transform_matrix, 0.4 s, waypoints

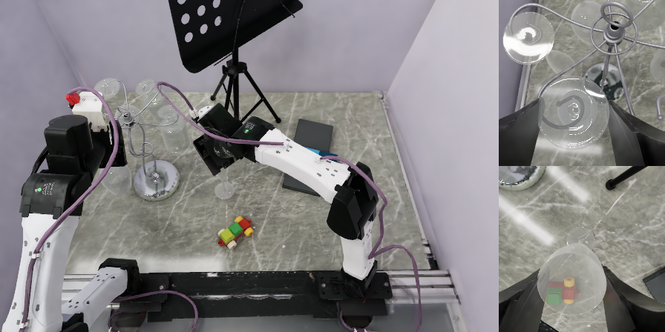R 303 66 202, 45 38 -81, 65 -76 1, 53. L 253 321 346, 87 14 -47, 9 -99 -12, 69. Camera -180 5 966, 52 -3 -85, -2 -100 2
right matrix: 0.613 0.646 0.455 0.303 0.523 -0.763 0.380 0.066 0.592 0.005 -0.806 0.202; gripper: 0.053
left matrix: 0.485 0.094 0.870 0.253 -0.058 -0.988 0.139 0.321 0.873 -0.118 -0.474 0.346; gripper: 0.069

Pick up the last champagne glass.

right matrix: 0.621 0.635 0.460 0.303 0.492 -0.773 0.401 0.067 0.609 -0.023 -0.792 0.205; gripper: 0.034
left matrix: 0.484 0.095 0.870 0.253 -0.058 -0.988 0.140 0.321 0.873 -0.118 -0.473 0.346; gripper: 0.084
